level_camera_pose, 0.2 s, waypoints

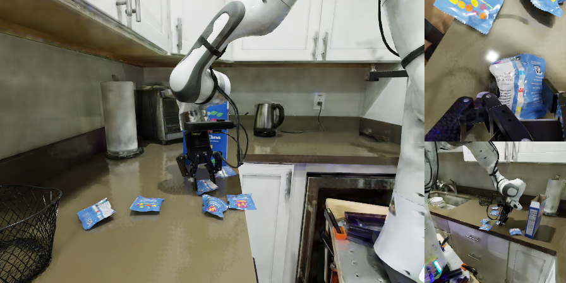R -21 278 621, 17 92 -35, -89 -1 -46, 55. Camera 289, 0 23 97, 100 -1 0
R495569405517592465411499454055

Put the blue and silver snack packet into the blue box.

R494559407512595473408500460013
